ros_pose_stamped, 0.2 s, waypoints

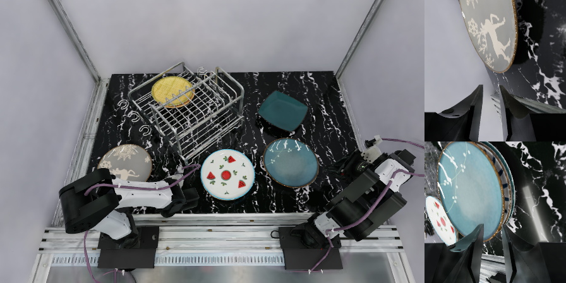R 214 -396 109, 62 35 -70, -34 -69 -64, 20. L 151 284 81, 63 57 -53, -37 -38 -85, 20. Camera -169 11 963, 50 1 -86, 0 -100 -1
right_pose: {position: {x: 0.2141, y: -0.3959, z: 0.1089}, orientation: {x: -0.880, y: 0.278, z: -0.265, w: 0.280}}
right_gripper: {position: 0.0201}
left_pose: {position: {x: 0.1509, y: 0.2837, z: 0.0810}, orientation: {x: -0.806, y: 0.339, z: -0.205, w: 0.440}}
left_gripper: {position: 0.0201}

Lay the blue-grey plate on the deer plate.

right_pose: {position: {x: 0.2091, y: -0.3830, z: 0.0934}, orientation: {x: -0.884, y: 0.282, z: -0.217, w: 0.302}}
left_pose: {position: {x: 0.1510, y: 0.2836, z: 0.0810}, orientation: {x: -0.806, y: 0.339, z: -0.205, w: 0.439}}
left_gripper: {position: 0.0205}
